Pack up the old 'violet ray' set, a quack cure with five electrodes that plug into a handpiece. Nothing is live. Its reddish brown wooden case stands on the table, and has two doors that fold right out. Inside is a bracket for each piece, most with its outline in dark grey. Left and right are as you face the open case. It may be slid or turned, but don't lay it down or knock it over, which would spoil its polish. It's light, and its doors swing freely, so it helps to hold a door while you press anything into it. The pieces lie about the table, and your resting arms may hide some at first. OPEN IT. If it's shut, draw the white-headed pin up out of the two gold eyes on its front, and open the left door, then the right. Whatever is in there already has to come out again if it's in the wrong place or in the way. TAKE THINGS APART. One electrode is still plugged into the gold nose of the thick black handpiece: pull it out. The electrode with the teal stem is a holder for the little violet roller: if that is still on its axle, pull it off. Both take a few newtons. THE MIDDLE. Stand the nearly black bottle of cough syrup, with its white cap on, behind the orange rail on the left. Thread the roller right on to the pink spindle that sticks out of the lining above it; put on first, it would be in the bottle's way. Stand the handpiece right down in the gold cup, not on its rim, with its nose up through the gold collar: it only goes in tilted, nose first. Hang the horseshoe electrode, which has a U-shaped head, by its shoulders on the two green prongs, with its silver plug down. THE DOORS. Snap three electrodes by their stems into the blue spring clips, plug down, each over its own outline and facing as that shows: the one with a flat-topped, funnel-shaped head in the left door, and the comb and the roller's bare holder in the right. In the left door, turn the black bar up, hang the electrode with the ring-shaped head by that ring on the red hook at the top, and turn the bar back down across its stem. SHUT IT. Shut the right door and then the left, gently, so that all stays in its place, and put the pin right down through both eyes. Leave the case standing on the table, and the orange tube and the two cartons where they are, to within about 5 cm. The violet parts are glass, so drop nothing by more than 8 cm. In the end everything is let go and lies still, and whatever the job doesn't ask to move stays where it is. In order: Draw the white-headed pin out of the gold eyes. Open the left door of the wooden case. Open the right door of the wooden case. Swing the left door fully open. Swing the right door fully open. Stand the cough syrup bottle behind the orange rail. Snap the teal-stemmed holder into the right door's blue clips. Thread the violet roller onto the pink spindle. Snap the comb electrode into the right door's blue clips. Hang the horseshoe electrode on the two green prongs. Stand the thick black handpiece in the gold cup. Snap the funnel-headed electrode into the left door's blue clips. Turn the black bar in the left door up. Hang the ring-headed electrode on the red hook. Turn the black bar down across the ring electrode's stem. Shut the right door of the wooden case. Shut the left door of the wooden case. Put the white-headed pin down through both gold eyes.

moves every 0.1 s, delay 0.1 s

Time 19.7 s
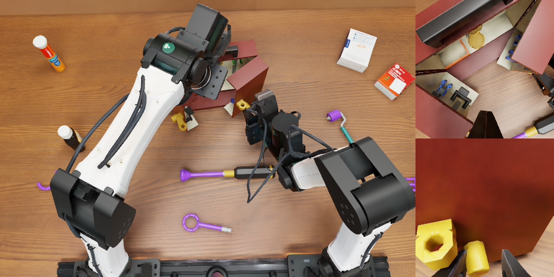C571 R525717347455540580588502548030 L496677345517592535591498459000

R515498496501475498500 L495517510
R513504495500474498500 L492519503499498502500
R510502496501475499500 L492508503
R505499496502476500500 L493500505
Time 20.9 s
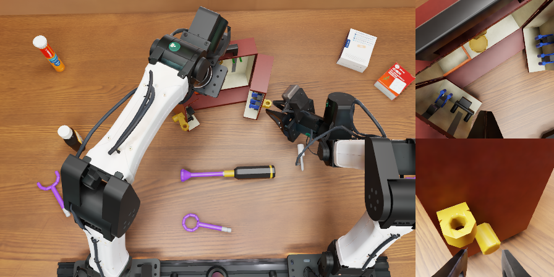C571 R539716345430542558564500577030 L495683347516592535592499460000

R503493483501494502500 L499498503
R500495485501495502500
R497497486501495502500
R495497487500495502500
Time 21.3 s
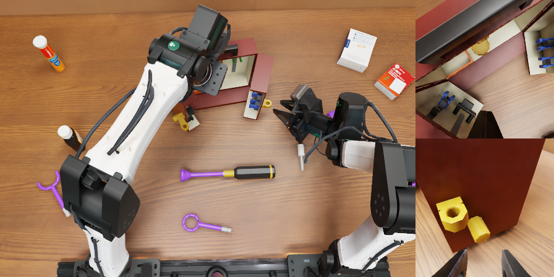C571 R542715345429541558563499578030 L495682348516592536592499461000

R494497487500496502500
R494498487499496502500
R495497488499497502500
R495497488500497502500
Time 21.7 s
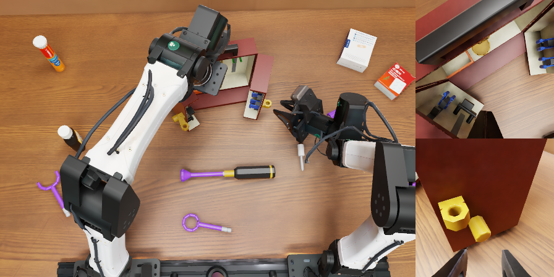C571 R541715344429541557562499578030 L495682348516592536592499461000

R495498490500497502500
R496500493
R498499497
hold
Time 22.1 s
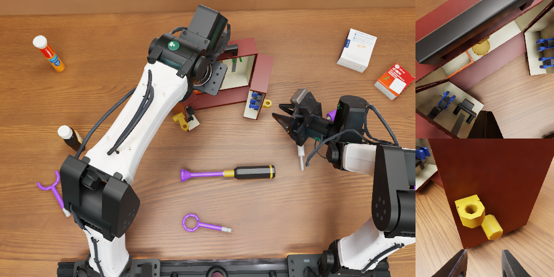C571 R540714341427540555560501580030 L495682348516592536592499461000

hold
hold
hold
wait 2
R501492479494505496469 L502512501501500501500
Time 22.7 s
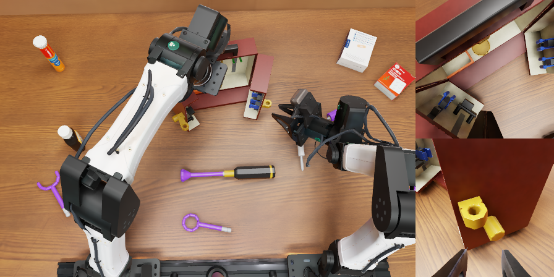C571 R540714341426539555560500580030 L495682348516592536592499461000

R502483457489509492469 L504522502
R501462460491513488491 L504534499500501503500
R498449475494515486500 L503541495498501504500
R491453491492517486500 L499530494498501503500
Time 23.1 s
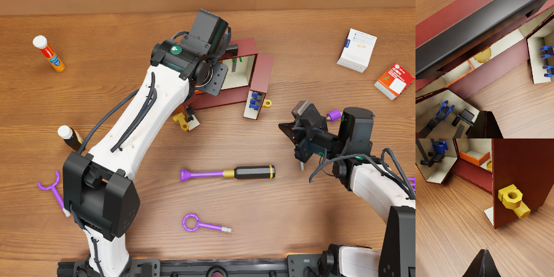C571 R540704324435554553566506575000 L495688350516591539592501461000

R488455506490520486500 L494519493498500501500
R484461520487522486500 L494510490
R483467524485524485500 L493505488498501499500
R481467527485524485500 L488498486499499499500
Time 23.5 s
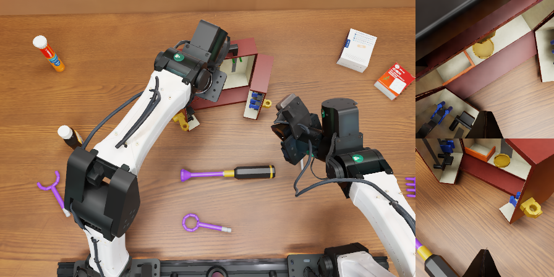C571 R531692323451572549575506566000 L494694349514592537592502461000

R481466527486525485500 L483492485501496499500
R477462532488525485500 L481494482502495499500
R474461536490524486500 L480497480502494499500
R471470551494521489500 L476501480502493499500
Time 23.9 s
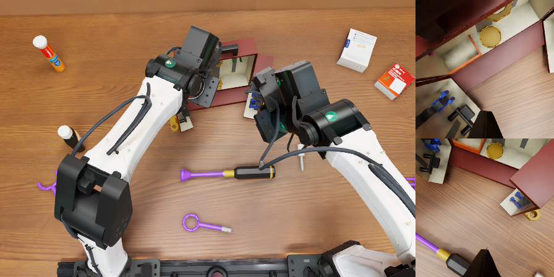C571 R522681328473588538585504552000 L489693345513592538593502464000

R470479562497517491500 L473504482503492498500
R474493569499512495500 L471505486507493497500
R476503570501507498500 L470506488510494497500
R486512545502504500500 L471505489511495496500
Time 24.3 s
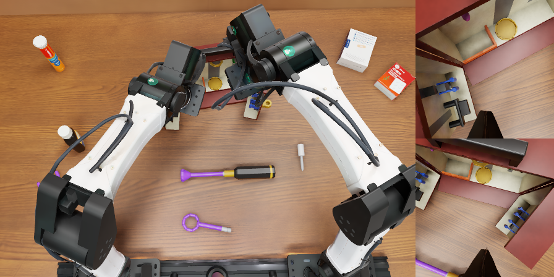C571 R512676347482591536591501542000 L481695343513588546595501470000

R495518522503503500500 L473503490511496495500
R502518507501503499500 L473501494512496495500
R506520499498503497500 L474501497512496495500
R505509501499503498500 L475499500512496496500
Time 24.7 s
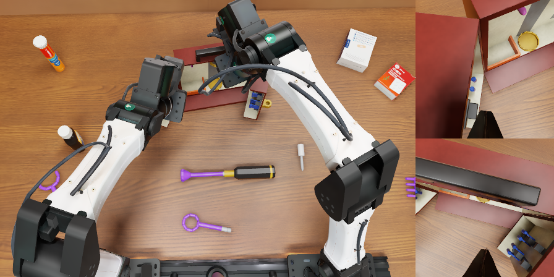C571 R510683352482592536591501542000 L471695344514578561597501477000

R504502502501503499500 L477497501512496496500
R504498503502503499500 L479495505513496496500
R504498503501503499500 L481494507513497497500
R504497503501503499500 L485502507508498498500
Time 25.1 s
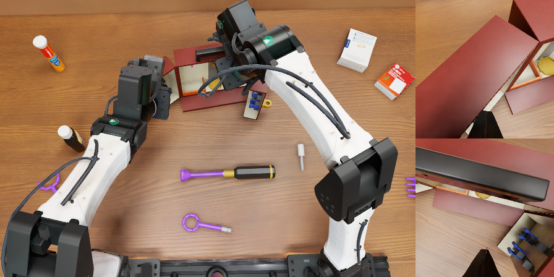C571 R510684351483592535591501542000 L463693349511566574599501484000

R504496503502503499500 L488509506504499498500
R504496503502503499500 L493503510504499498500
R503497503 L496497514505500498500
R502497502 L499496512504501498500
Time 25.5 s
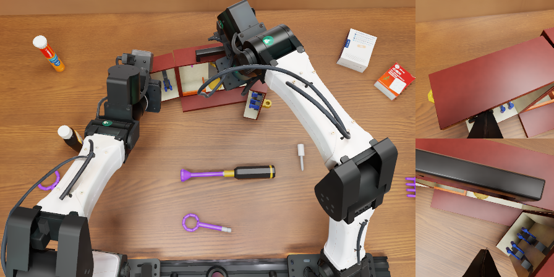C571 R510684352484592536591500541000 L459692354509560579599501488000

R501497502 L499495512504501498500
R500497501 L501494509503501499500
R500497501 L502494507503501499500
R499497501 L505494492502501499500
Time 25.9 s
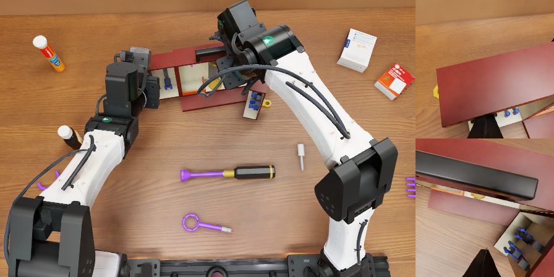C571 R511684352485592537592499540000 L458693356509559580599500488000

R499497501 L508496477500501499500
R499497501 L508494473
R499498501 L507493473502501499500
R499498501 L506495480
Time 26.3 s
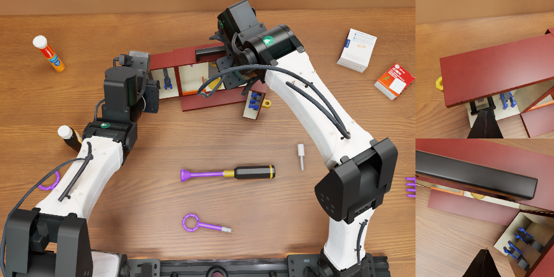C571 R511684352485592537592499540000 L458690351509559581599501488000

R499497501 L505499483
R499498500 L505500488
L506501489
L506503490
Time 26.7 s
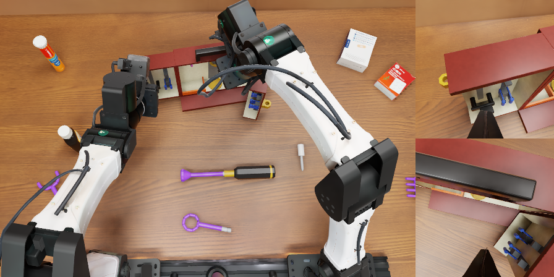C571 R511684352485591537592499540000 L458689350509558581599501488000

L506503490
L506503490
L506503490
L505501494
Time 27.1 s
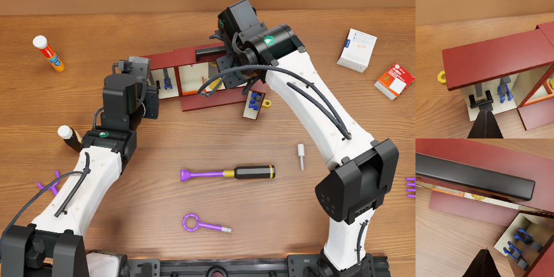C571 R511683352485591537592499540000 L459690348510558581599501487000

L502500497
L501501498
hold
hold
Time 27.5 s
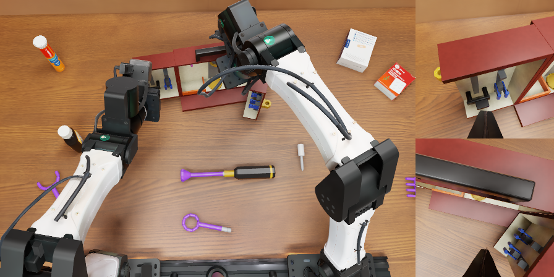C571 R511683352484591538592499540000 L459690347510558581599500487000

hold
hold
R502512500500500499500
R504523501501501498500
R505534497499501497500
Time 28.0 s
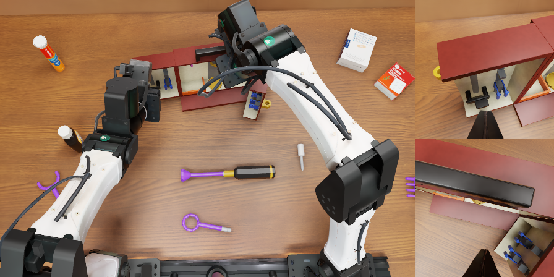C571 R510685354483590541592500539000 L459690347510558581599500488000

R506540494498501496500
R506530494497500497500
R507517493497500498500
R508506494498499500500
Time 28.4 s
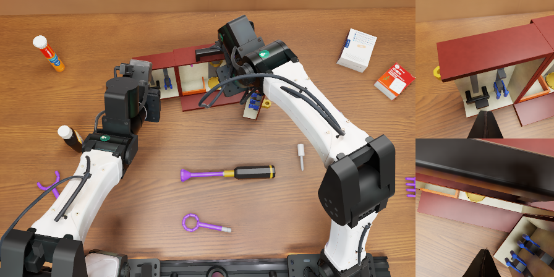C571 R511694353485591539592498539000 L459690347510558581599500488000

R511503493
R516504492498501500500
R519506491498503500500
R523510490501504500500
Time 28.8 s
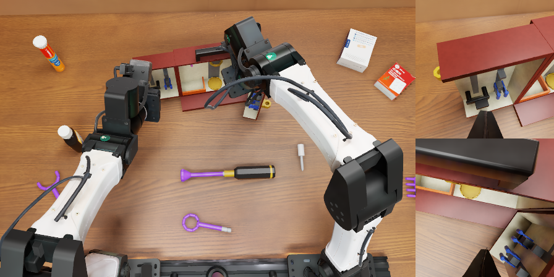C571 R515693352485590541593499537000 L459690347510558581599500488000

R527512490503504499500
R531514491506504500500
R533515493507504500500
R533515494508504501500
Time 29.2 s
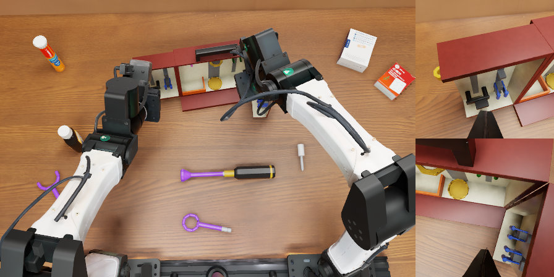C571 R523693351483584551595500531000 L459690347510558581599500488000

R531515495508503502500
R529512499509503502500
R528511501509502502500
R526509505509502501500
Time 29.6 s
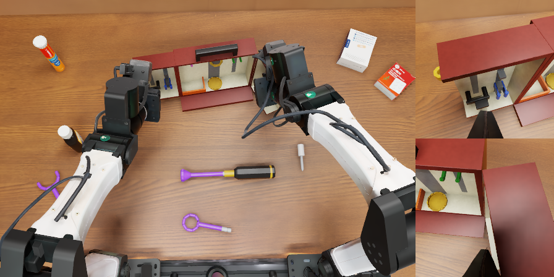C571 R532693353483573566597500525000 L459690347510558581599500488000

R526507507509503501500
R523513510507503500500
R521519512506503500500
R517511519507502500500
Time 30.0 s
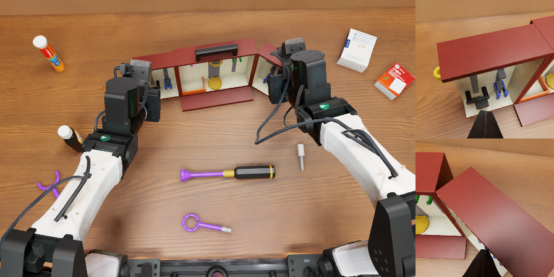C571 R540691359484561578598501520000 L459690347510558581599500488000

R515503526507502500500
R511511524501501499500
R507517521496500498500
R503513520497500498500
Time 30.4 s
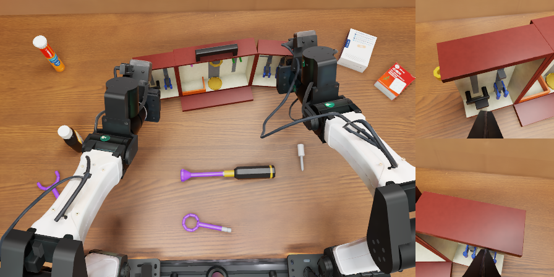C571 R544690366486555582599501516000 L459690347510558581599500488000

R501510519
R501510517
R502510517
R502511513
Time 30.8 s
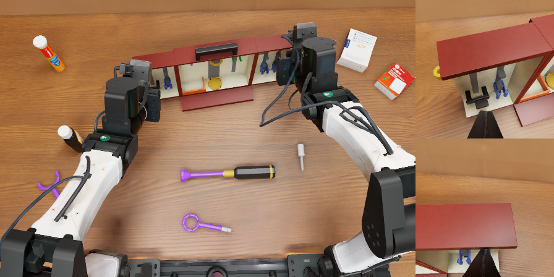C571 R544690371486555583599501516000 L459690347510558581599500488000

R502512511498500499500
R502512495497499498500
R503511481497499498500
R504510476497499498500
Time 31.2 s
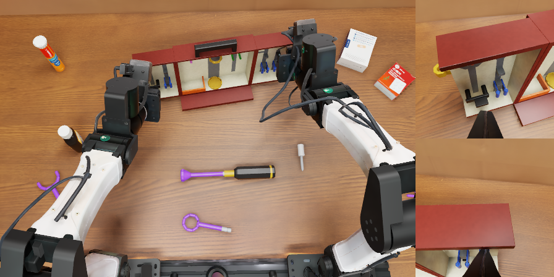C571 R545690370487555582599501516000 L459690347510558581599500488000

R505507476
R503505484
R502509487
R501512491497499499500
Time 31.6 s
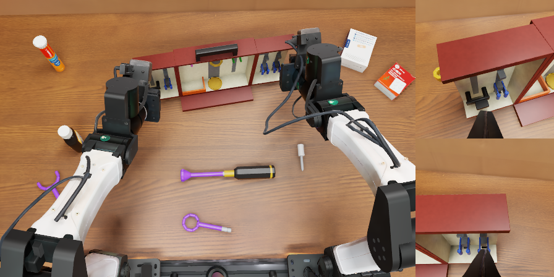C571 R546688365487554583599501516000 L459690347510558581599500488000

R501513493497499499500
R501512495497499498500
R501511496497499498500
R501510496498499499500
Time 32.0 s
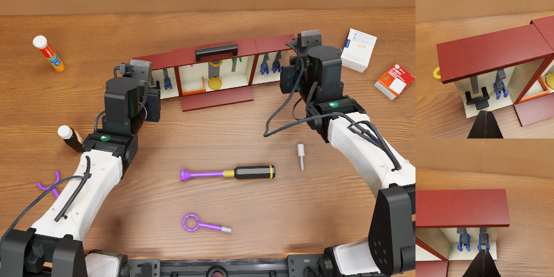C571 R546689364487555583599501516000 L459690347510558581599500488000

R500510496
R501510497
R500506499
R500504499
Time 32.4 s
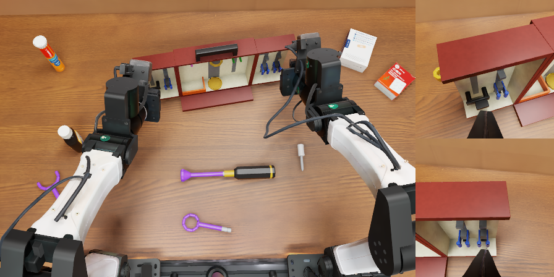C571 R546691363487556582599500516000 L459690347510558581599500488000

R500503500
R500503500
hold
hold
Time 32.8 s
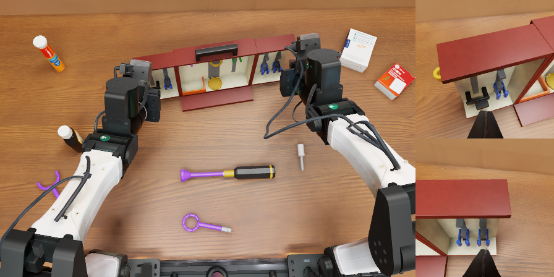C571 R546691363486556582599500517000 L459690347510558581599500488000

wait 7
R513497497495499498533 L482496489503504499540
R526493493491498496532 L465492479506509499540
R533499490486496494518 L451492469507513498540
R530497493486493493500 L451495465506517498519
R526500490485490493500 L456500463506521498509
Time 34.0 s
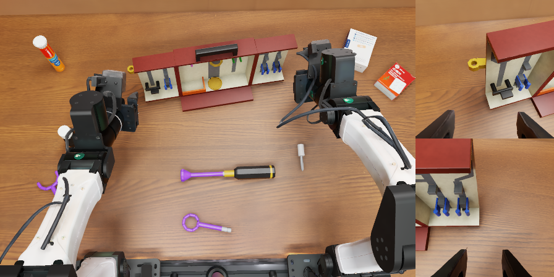C571 R558697357490574567599498517031 L441688339512552584599499487057

R526503490485489493500 L461501462507524498500
R527505489484488493500 L461502466509526498500
R528505489484488493500 L460501470511527498500
R531505489484489491500 L460507471513526498500
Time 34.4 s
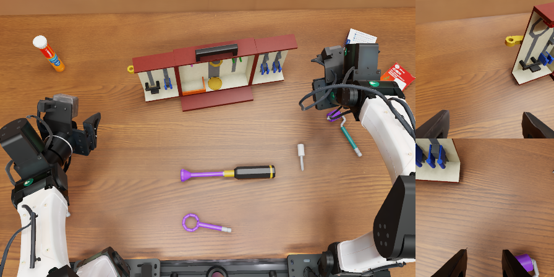C571 R569703349491589545597497525031 L421692326524551583597494476058

R535506489484489490500 L458504473517525500500
R536507488484489489500 L455504472520524502500
R537508488483489489500 L449505473522522506500
R537509487483489489500 L459503487524519511500
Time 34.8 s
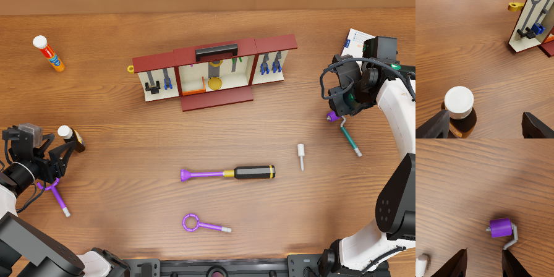C571 R580707341495598521594498534031 L407701313545546577589478461058

R538509487482489489500 L470503500525516515500
R534511487483489490500 L486500504520511512500
R531512489484488491500 L494497502515507507500
R519518491489490494500 L495493502511503503500
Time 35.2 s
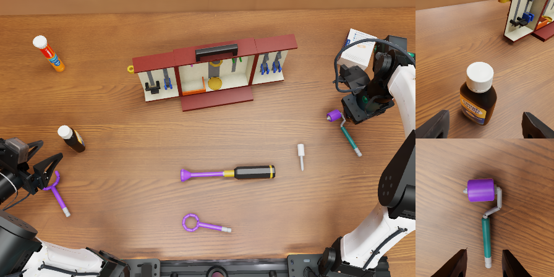C571 R590713335501600499590500543031 L402704312552540576584494446058

R511522493495492496500 L492493503509500501500
R504517493497495497500 L491493503507499499500
R501513489496497498500 L491493503506498498500
R501507493497498499500 L491494503505498498500
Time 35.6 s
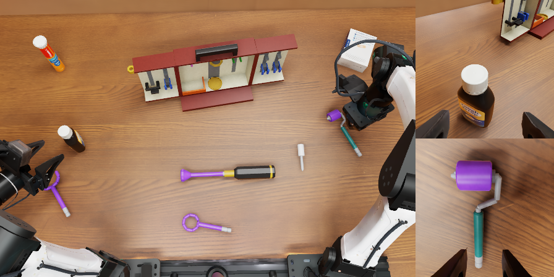C571 R592718333502600495588500548031 L402704312552539576583498444058

R501504496 L491494503505498498500
R501502498 L493495502504498498500
R501502497 L497496501502499498500
R501502497 L499498501
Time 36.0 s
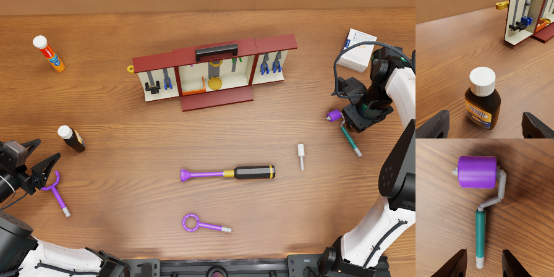C571 R592719332503600495588500548031 L400702312551535578584499445058

R501502498
R501501499
hold
hold
